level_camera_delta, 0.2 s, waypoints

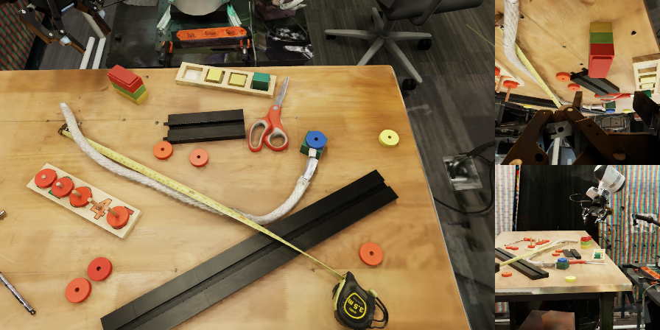R -290 416 483, 59 70 -41, 54 3 84, 56. Camera 541, -1 89 46, 100 1 0

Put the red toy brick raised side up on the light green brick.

done
